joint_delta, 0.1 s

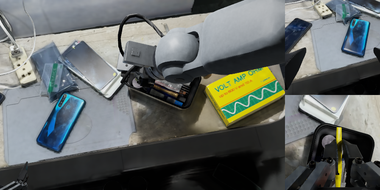R joints -132 -74 70 101 100 -25 12, 492 9 85, 33 24 -91, 91 -33 24, 11. L joints 120 -69 -71 -137 -27 29 28, 298 340 148, 79 -20 -58, -25 -97 -1, 98. Camera 117 55 956, 33 -6 -94, -17 -99 0

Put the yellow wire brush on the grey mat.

R501476507507475503483489
